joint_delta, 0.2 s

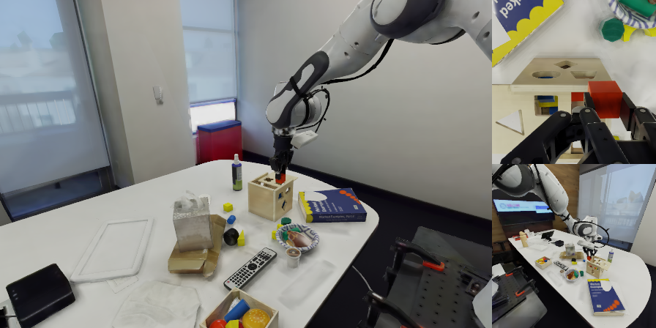R joints -27 45 5 -92 -5 141 -21, 654 -266 203, 5 -1 -100, -1 100 -1, 29. Camera 150 529 609, 61 -71 -36, -77 -64 -2

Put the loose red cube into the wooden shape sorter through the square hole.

R487558504613510439477471
